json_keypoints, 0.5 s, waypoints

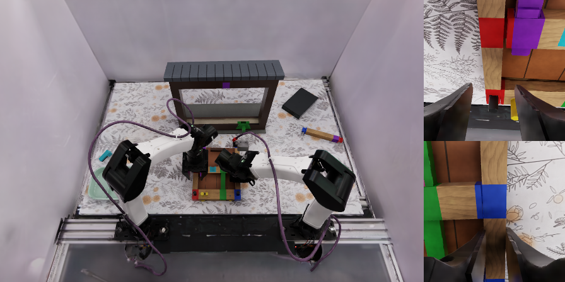R 205 -61 27, 47 -2 -88, -4 -100 0, 20. L 197 109 56, 0 4 -100, -1 -100 -4, 45. Camera -179 23 949, 51 2 -86, 0 -100 -2
{"right": {"points": [149.1, -59.1, 132.5, 206.2, -41.4, 26.5, 204.5, -81.3, 26.5]}, "left": {"points": [196.9, 103.8, 175.6, 197.0, 76.4, 54.3, 197.5, 141.9, 57.2]}}

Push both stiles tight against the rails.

{"right": {"points": [147.4, -62.0, 126.0, 203.1, -57.7, 19.4, 201.7, -77.6, 19.7]}, "left": {"points": [196.2, 104.7, 148.2, 194.7, 79.2, 26.5, 195.3, 144.6, 30.4]}}
